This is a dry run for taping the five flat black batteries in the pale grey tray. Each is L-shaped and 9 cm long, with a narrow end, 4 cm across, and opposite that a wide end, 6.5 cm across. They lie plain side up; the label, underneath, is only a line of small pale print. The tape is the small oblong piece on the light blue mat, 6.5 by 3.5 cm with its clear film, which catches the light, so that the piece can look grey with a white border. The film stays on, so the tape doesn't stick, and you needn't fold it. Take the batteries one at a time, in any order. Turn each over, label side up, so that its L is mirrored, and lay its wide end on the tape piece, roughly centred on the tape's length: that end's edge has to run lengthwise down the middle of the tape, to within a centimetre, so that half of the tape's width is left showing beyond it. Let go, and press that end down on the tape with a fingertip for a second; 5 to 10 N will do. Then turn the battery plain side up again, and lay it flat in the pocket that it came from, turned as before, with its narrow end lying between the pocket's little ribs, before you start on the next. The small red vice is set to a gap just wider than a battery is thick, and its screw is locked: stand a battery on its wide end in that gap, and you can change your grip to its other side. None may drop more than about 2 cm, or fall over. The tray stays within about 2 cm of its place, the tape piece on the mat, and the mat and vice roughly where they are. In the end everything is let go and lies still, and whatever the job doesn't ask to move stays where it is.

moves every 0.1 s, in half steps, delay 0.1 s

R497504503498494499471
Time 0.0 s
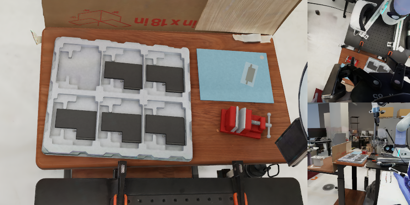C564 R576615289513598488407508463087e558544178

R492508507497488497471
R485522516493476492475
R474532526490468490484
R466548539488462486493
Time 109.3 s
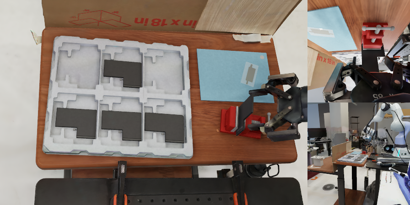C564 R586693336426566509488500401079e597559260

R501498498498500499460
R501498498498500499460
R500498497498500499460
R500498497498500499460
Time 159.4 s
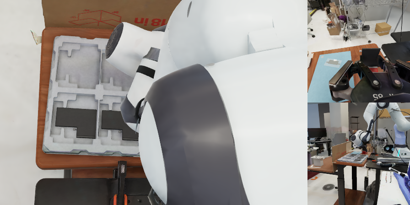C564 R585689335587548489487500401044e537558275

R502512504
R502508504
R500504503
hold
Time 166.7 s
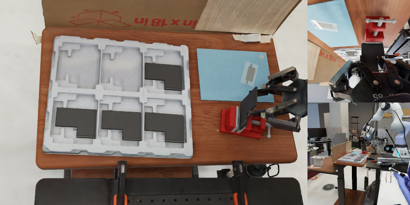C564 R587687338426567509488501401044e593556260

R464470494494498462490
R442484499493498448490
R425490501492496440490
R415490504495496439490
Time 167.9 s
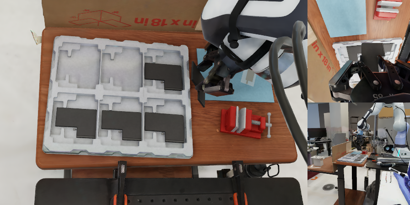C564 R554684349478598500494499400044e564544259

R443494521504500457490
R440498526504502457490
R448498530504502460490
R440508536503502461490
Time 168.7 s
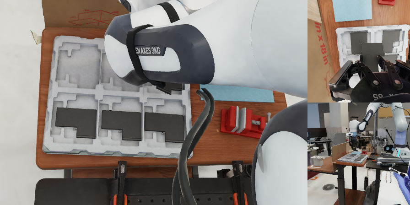C564 R533686354514599500497501400044e550548265

R447536544498500460490
R447542547501500454490
R454546545502500453490
R469538542501500460490
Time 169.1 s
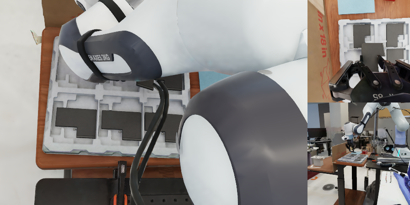C564 R523691357533594499498499400044e541555273

R476538540501500457490
R486532537502500456490
R495522535503500461490
R499522530503498461490
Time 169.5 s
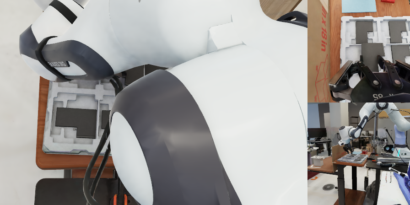C564 R517697360551586498499498400044e530565279

R506520525503498461490
R511512524504500470490
R511512522505500478490
R512510520504500485490
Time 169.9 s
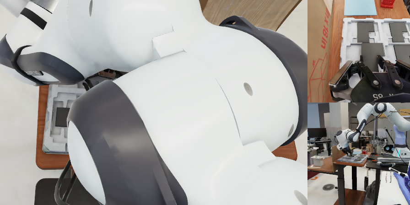C564 R516701361563578498500497400044e523573282

R513504518503500490490
R515504517503500493490
R512504514505500494490
R511502512505500494490
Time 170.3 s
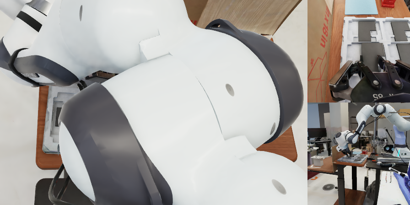C564 R516704362565576497499497400044e521577283

R511502512505500494490
R511500512505498494490
R511498512505498494490
R510496510505498494490
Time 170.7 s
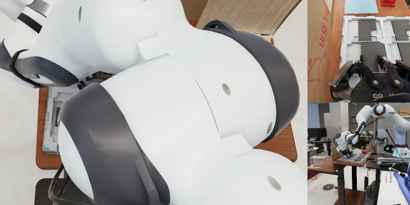C564 R516705362565576497499497400044e521578284

R508494512504500495490
R508494512504500495490
R508492512504500495490
R508494509504500495490
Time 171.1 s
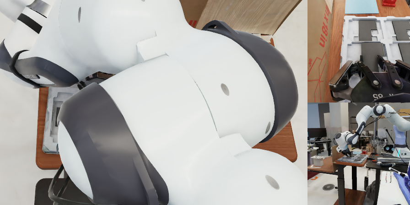C564 R516705362565576498499498400044e521578284

R506496505
R503498500
hold
hold
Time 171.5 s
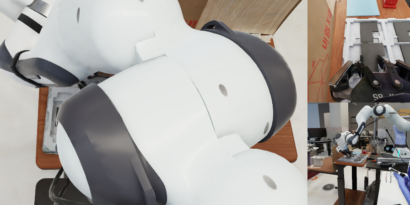C564 R517705363567574499499499400044e521578284

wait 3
R499500502
R499502502
R497506503500498503490
R497510503
R497514503
R497518503
R497518503
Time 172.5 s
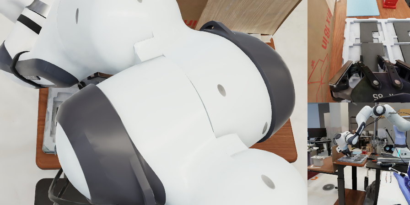C564 R517705363567574499499499400044e520579284

R497516503
R496514505
R496510505
R496508505
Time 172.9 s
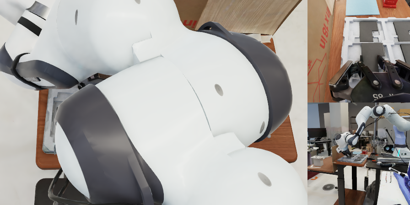C564 R518706363567574498499499400044e520580284

R496508505
R496508505
R496508505
R497506503
R500504500
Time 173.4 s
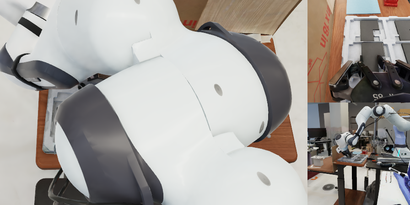C564 R517707363567575499500499400044e520580285

hold
hold
hold
hold
R503500497500500500514
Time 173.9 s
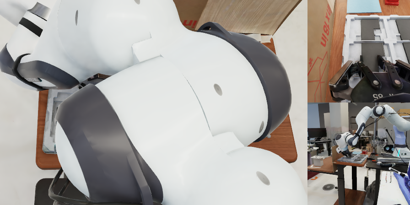C564 R517707364566575500500500400044e520580285

R501498496500500500514
R501496496500500500514
R500494497500500500508
R500480497
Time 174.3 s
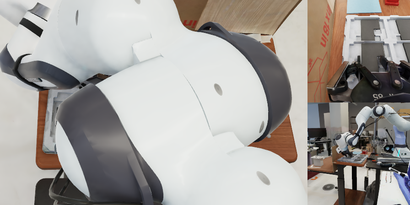C564 R517708364566575500500500400057e520580285

R500468497
R499458494
R500450487
R503458467
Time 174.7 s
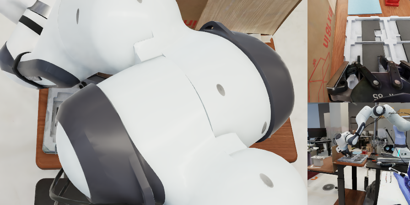C564 R517705364566575501500501400058e521579284

R504466447
R503476420
R500482400
R498486416
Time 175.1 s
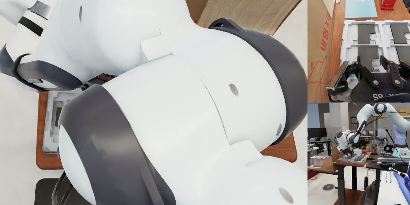C564 R518702359566575500500500400058e522574282

R500484410
R501484406500498500500
R501484409
R501482406
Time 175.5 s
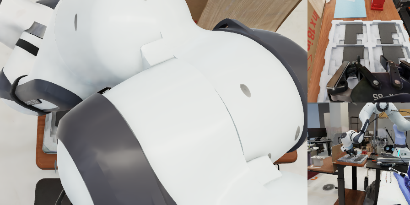C564 R518703347567574499500499400058e522568278

R502482412
R502482430
R502484443
R500486452
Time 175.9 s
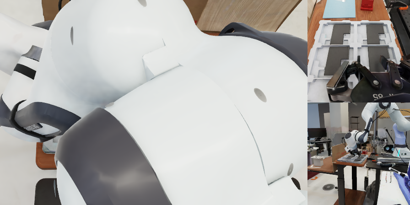C564 R518702335567574499500499400058e522563273

R499492466
R498498478
R497506488
R497510495
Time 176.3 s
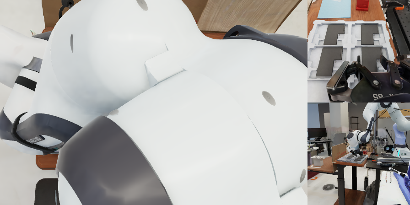C564 R518703331567575499500499400058e523561272

R495514496
R496512499
R496516499
R496518502
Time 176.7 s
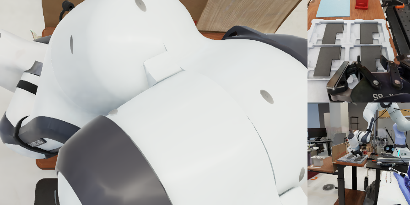C564 R519704330566575500500499400058e523561272

R496518502
R495516503
R496514505
R495510506
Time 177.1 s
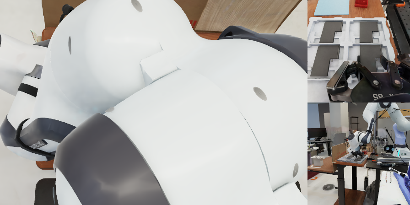C564 R519706330566575500500499400058e522562273

R495508506
R494506508
R495504509
R495504509
R495502509
R495502509
R497502507
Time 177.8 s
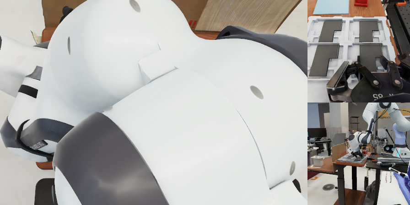C564 R518707330566575500500499400058e522563273

R498502506
hold
hold
hold
